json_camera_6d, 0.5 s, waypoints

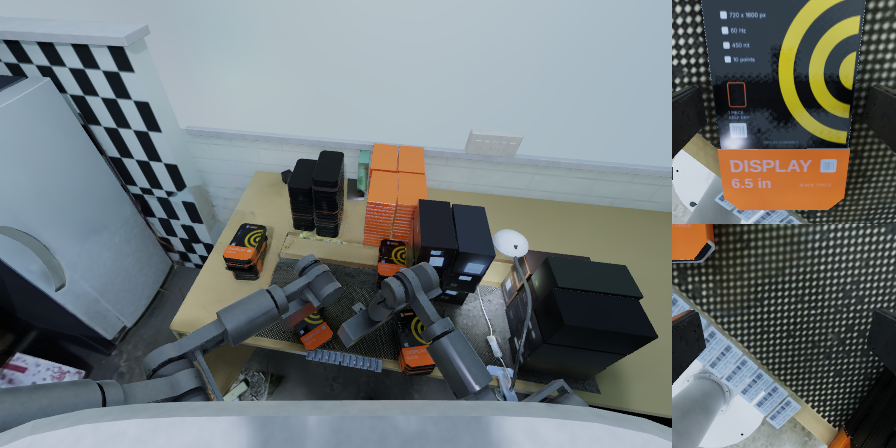R 70 298 889, -13 53 84, 82 -41 39, 94. L -85 284 947, -7 61 79, 81 -42 40, 94. Base. Camera 911, 0 -69 -73
{"right": {"position": [0.070, 0.298, 0.889], "rotation": [-0.551, -0.744, 0.379, 0.824, -0.414, 0.386], "gripper": 0.094}, "left": {"position": [-0.085, 0.284, 0.947], "rotation": [-0.579, -0.668, 0.468, 0.813, -0.424, 0.399], "gripper": 0.094}, "base": [0.000, 0.000, 0.000]}

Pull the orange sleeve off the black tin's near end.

{"right": {"position": [-0.034, 0.313, 0.895], "rotation": [-0.549, -0.744, 0.380, 0.825, -0.410, 0.388], "gripper": 0.094}, "left": {"position": [-0.100, 0.254, 0.955], "rotation": [-0.582, -0.592, 0.558, 0.814, -0.428, 0.393], "gripper": 0.094}, "base": [0.000, 0.001, 0.001]}
